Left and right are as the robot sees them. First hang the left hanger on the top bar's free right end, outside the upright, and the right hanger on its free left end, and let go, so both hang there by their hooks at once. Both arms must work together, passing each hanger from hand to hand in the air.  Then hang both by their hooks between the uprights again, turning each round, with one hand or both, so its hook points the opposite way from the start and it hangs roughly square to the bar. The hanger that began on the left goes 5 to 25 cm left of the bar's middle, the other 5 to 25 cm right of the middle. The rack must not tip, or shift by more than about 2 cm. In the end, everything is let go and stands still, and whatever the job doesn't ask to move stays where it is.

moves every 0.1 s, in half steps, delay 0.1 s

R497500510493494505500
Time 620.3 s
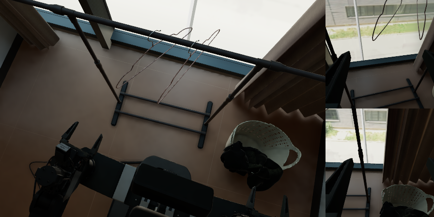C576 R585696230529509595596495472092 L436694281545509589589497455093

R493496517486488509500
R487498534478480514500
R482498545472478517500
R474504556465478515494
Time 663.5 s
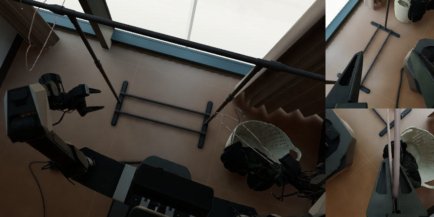C576 R608738252469583547584501555005 L437717313578559522529498404062

R563510505510536488497 L426492525502466499500
R555508523519532493497 L425492523501468497500
R547506536525528499497 L425492521502470499500
R535504549530520506497 L422494520502470499500
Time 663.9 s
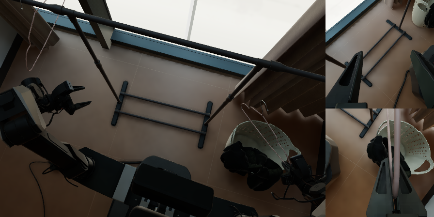C576 R619739253487581557594491534005 L425715317572558537546499411062

R528502554533516509497 L424492519501470497500
R522500556534512511497 L423492517501470497500
R518500555532508512497 L423494517502470499500
R513500555530504513497 L423494515502470499500
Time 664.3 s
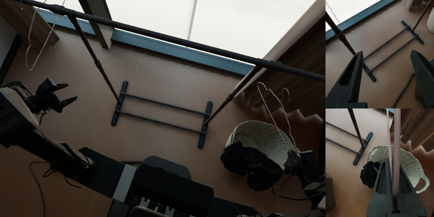C576 R627737265492563578598491518005 L409714320563557553565499424062

R513500553530500513497 L421492516503472501500
R511500549528500513497 L420490514503472501500
R513500546526500512497 L420490514503472501500
R509498550520500508497 L422490513503472501500
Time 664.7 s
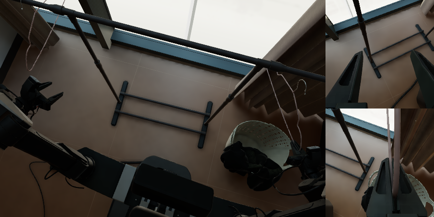C576 R630735275489544589599497514005 L394712323551557564578499438062

R506498551515500507497 L422490513503472503500
R498488560511498502497 L423492515503474503500
R494480566506498498497 L423494517501474504500
R491462563 L426500525499474503500
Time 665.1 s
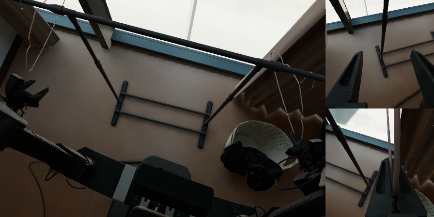C576 R630734285487536592599502513005 L380710326538556573589500454062

R492450554 L434504528501478502500
R498456535505498496497 L456504520501488502500
R500456523505498496497 L466510519498490501500
R499460515 L470510524498490501500
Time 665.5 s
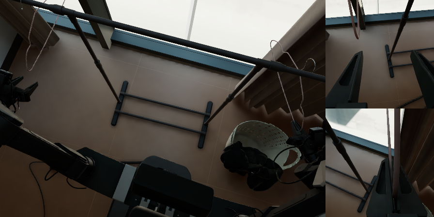C576 R629728294486535593599502514005 L369711331528557577594500466062

R500458513 L473510525501492502500
R500460513 L480510522500494500500
R501474508 L488506515
R499478504 L492506513500498500500
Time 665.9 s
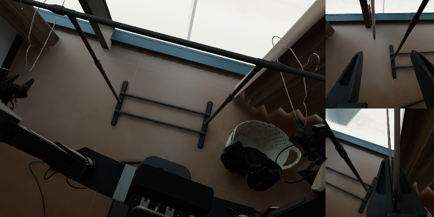C576 R629723296486535593599501514005 L364712334523558578596500472062

R499480503 L492506513
R501478502 L492508513500498500500
R501476504 L493508515500496500500
R501478502 L495506515
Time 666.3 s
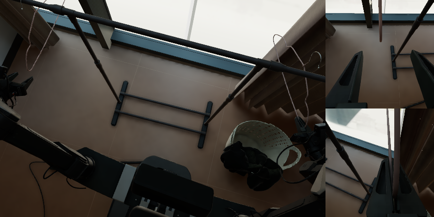C576 R629720296486535593599502514005 L362713337521558579597500474062

R503480501 L496506512500498500500
R503486501 L496504508
R501490504 L499502504
R501494502
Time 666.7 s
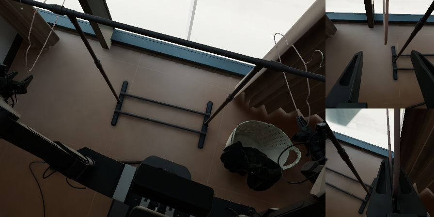C576 R629718296486535593599501514005 L362714338520558579597499476062

R501494502
R503494501
R503494501
R501496502
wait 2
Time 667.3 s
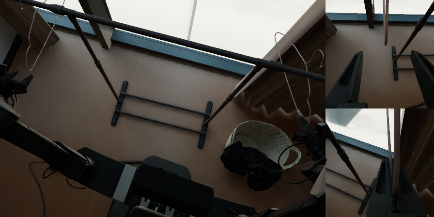C576 R629717296486535593599501514005 L362714339520558579597500475062

hold
R502490489
R505480479499502498497
R508474463
R508472452
R509490448
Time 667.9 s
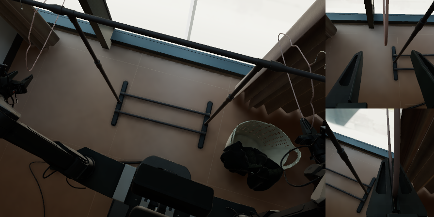C576 R630714292488535593599499513005 L362714339520558579597500475062

R507504449
R503522456
R503526467
R503524478
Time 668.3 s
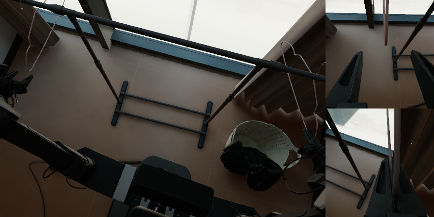C576 R631714283488534593599499513005 L362714339520558579597500475062

R502526482
R500524487
R500522489
R498520490
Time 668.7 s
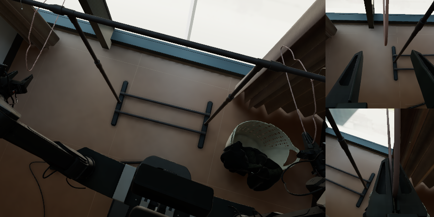C576 R632718280488535593599499513005 L362714339520558579597500475062

R500514494
R498514494
R499516496
R499516496
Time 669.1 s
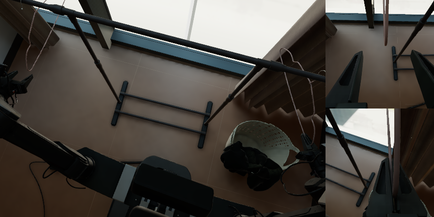C576 R632720279488535593599499513005 L362714339520558579597500475062

R497512497
R497506497
R497504499
R499504498
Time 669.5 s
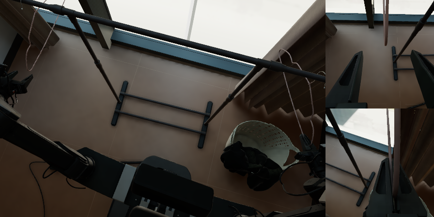C576 R632721279488535593599499513005 L362714339520558579597500475062

R499504498
hold
hold
hold
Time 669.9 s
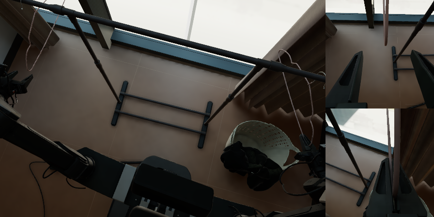C576 R632722279488535593599499513005 L362714339520558579597500475062

hold
R500500500500500500532
R500500500500500500532
R500500500500502500523
R500500500500502500505
hold
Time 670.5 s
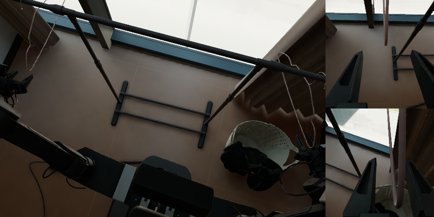C576 R632722279488534593599499513035 L362714339520558579597500475062

hold
hold
R502496487500500500527
R504490471500500500527
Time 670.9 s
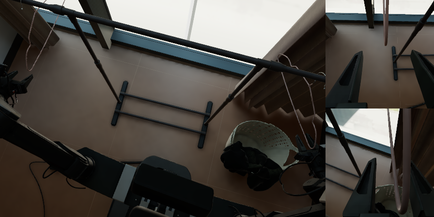C576 R632722279488534593599499513035 L362714339520558579597500475062

R506482453500500500516
R509476450
R508480463
R506482470
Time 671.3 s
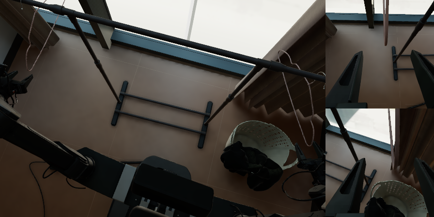C576 R633720271488535593599500513062 L362714339520558579597500475062

R503484473
R506484475
R506486481
R505488485
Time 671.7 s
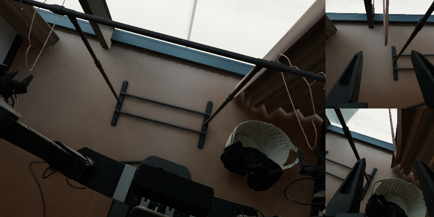C576 R633718265488535593599501513062 L362714339520558579597500475062

R506490487
R504490488
R503490486
R503488486
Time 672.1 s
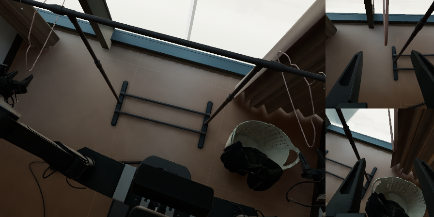C576 R633717263488535593599500513062 L362714339520558579597500475062

R504490492
R504494499
R502496499
hold
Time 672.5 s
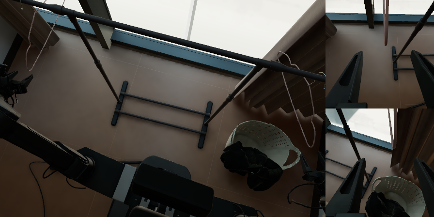C576 R634716261488535593599500513062 L362714339520558579597500475062

hold
hold
hold
hold
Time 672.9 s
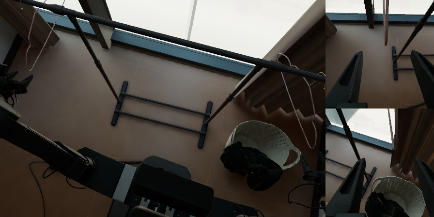C576 R634716261488535593599500513062 L362714339520558579597500475062

hold
hold
hold
hold
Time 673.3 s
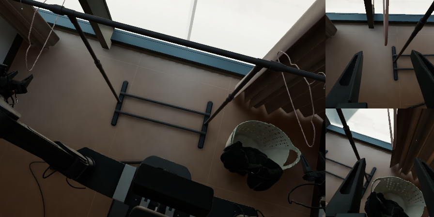C576 R634716261488535593599500513062 L362714339520558579597500475062

hold
hold
hold
hold
hold
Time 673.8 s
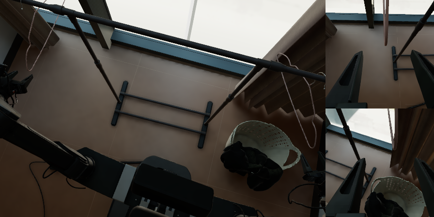C576 R634716261488535593599500513062 L362714339520558579597500475062

hold
hold
hold
hold
hold
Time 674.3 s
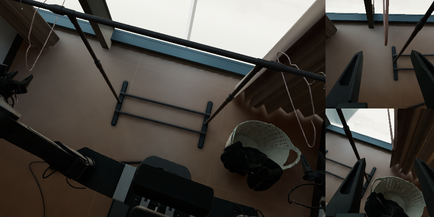C576 R634716261488535593599500513062 L362714339520558579597500475062

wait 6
R504500516496498499490 L503508514498500501489
R505502532494496500490 L505518530498500501489
R502506548493494498485 L511528543500502500485
R499512549496496499490 L511532543500502500491
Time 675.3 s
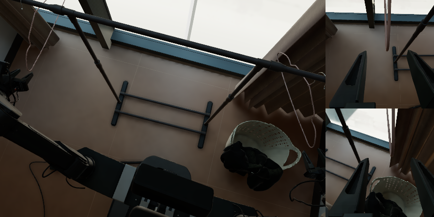C576 R634715265487537592599499515051 L362716342520558579597500476050

R499514539497498499494 L509526531498502501495
R496516531498498501492 L507522525497502499492
R497516527498500501492 L504518524500500500492
R496514525498500501495 L504516522
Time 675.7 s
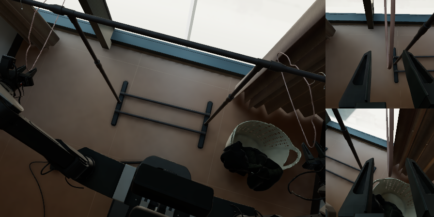C576 R634717272486538591599499516039 L364720348520558579597500475038

R494512519 L506516517
R497510514 L504512511
R497510514 L503510509
R497512514 L503510509
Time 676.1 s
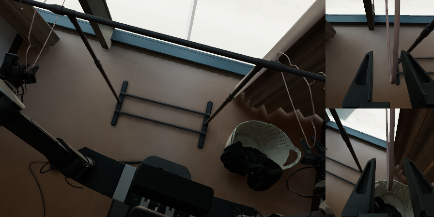C576 R634718276486538591599498516036 L365723352520558579597500475036

R497512514 L504512511
R496512512 L504512511
R496510508499500503464 L502508506499500498464
R497506503499500503464 L501504502500500500464
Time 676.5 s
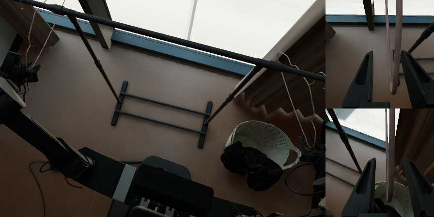C576 R634719278485538591599498516029 L365724354520558579597500475029

R498506501498500501479 L498500501500500500479
R498504501
R498504501
R498504501
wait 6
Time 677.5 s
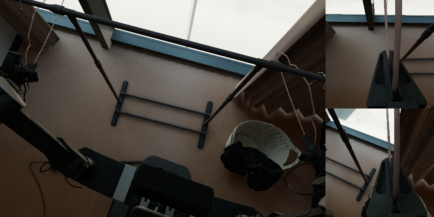C576 R633719278485538591599499517005 L365725354520558579597500475005

R502496499 L500492500
R502488499 L501482502
R501478504 L502472506
R500468506 L502460512
R499462515 L504454524
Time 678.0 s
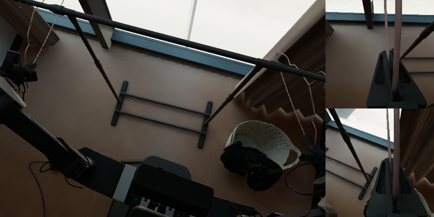C576 R633719278485540591599500516005 L365724354520560578597499476005

R497456522 L510454533
R496456531506498498497 L513462542
R496456536506498498497 L515468548
R493466541505498496497 L516492550
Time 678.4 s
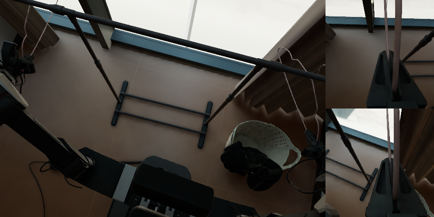C576 R632713282485540590599502515005 L366715360520559578597499476005

R493476545505498496497 L518514549
R493496545505498496497 L514544538
R494510543505498496497 L510560528
R494534532 L505568509
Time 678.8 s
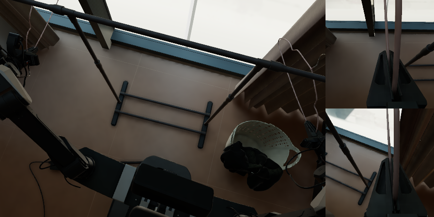C576 R631711289486540591599500515005 L368716368520558579597500475005

R496546523 L504572492
R500556506 L499570473
R500562494 L492564460
R504560475 L485550446
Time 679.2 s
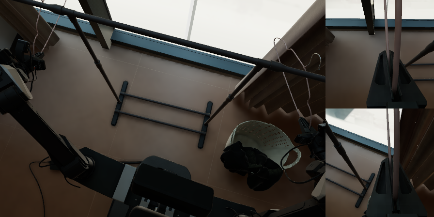C576 R631720294486539591599498515005 L369730367520558579597501475005

R507556461 L482538438
R510546445 L484522444
R510534439 L487514454
R499520439496504501497 L493504475
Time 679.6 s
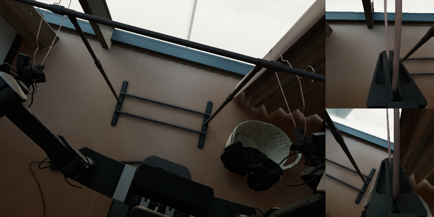C576 R632731286486540591599500516005 L366737357520559578597500475005

R488506445491508499497 L497498491
R465494455482510498497 L499494498
R447486466477514496497 L500494500
R434480471477512496497 L498496501
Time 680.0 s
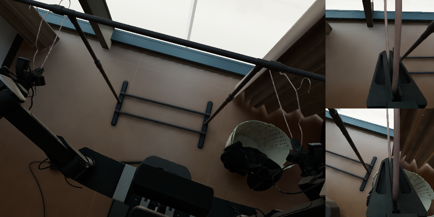C576 R629735276493551586600502508005 L365738354520559578597500475005

R428480473478510497497
R430482470478508499497
R430480472480506499497
R432482471483506500497
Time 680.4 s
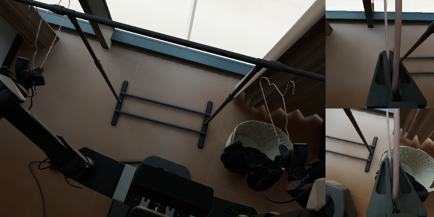C576 R616735269500567574600502498005 L365738355520559578597500475005

R432482471483506500497
R432484469483504500497
R433482469485502499497
R435484468487502498497
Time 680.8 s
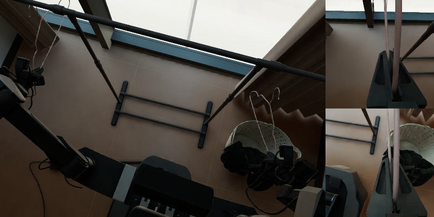C576 R603735262503579561600503492005 L365738355520559578597500475005

R435484468489502498497
R433484469489500500497
R432484471489500500497
R432484476491500499497
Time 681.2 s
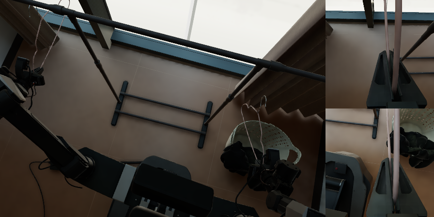C576 R590735254506587550599501488005 L365738355520559578597500475005

R429486481492496501497
R425486493494494502497
R425484504496494501497
R421486518501492502497
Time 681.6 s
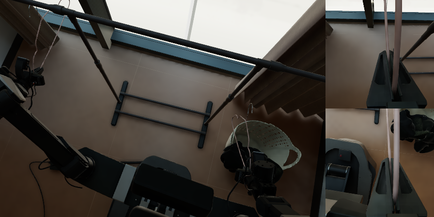C576 R578734248507591540599499486005 L365738355520559578597500475005

R422490524503490501497
R422494530503490503497
R423496534503492503497
R426498537505494502497
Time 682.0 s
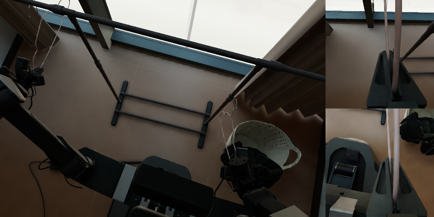C576 R564732252505591541599499490005 L365738355520559578597500475005

R427500539507494502497
R427502539507496502497
R426502542509496501497
R427502546511496500497
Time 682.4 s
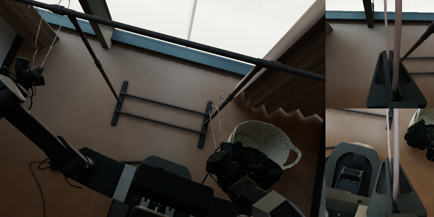C576 R551732258505589545600498492005 L365738355520559578597500475005

R429502545511496502497
R430504547513498502497
R430504549515500501497
R431504550515500501497
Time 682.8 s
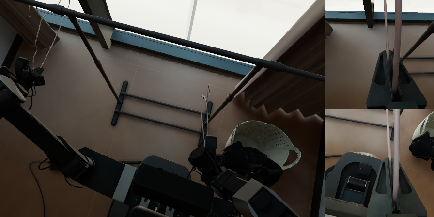C576 R541732265506586551600497493005 L365738355520559578597500475005

R434504552515500501497
R434504554518500502497
R435504555518500502497
R437504555518502502497
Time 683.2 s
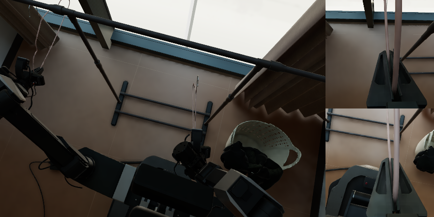C576 R528733276508579561600495493005 L365738355520559578597500475005

R438504557518502502497
R438504559520502501497
R440504558520502501497
R440506558520502501497
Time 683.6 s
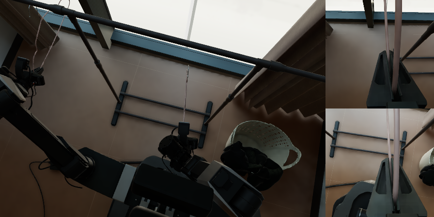C576 R517733286511571570599495490005 L365738355520559578597500475005

R441506560520502501497
R443506559520502501497
R443506559520502503497
R443508559520502503497
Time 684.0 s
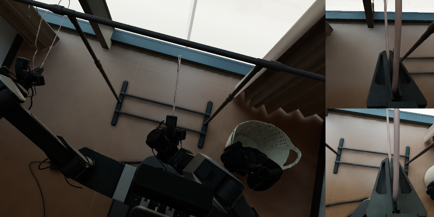C576 R507734297513561579599495487005 L365738355520559578597500475005

R443508561520502503497
R445510560520502503497
R445508560520500503497
R445508558520500503497
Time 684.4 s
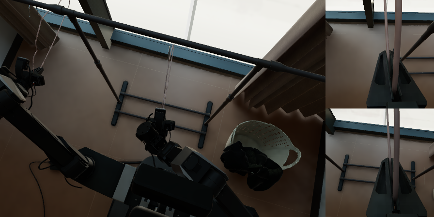C576 R499734307514551585599497485005 L365738355520559578597500475005

R445508558520500503497
R453504559517498505497
R463502562515498505497
R484490567510500505497
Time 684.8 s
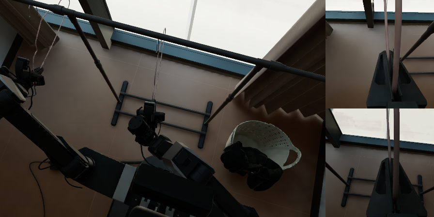C576 R488736319514539591599498486005 L365738355520559578597500475005

R499478573506500506497
R507460568
R508450557
R503456537
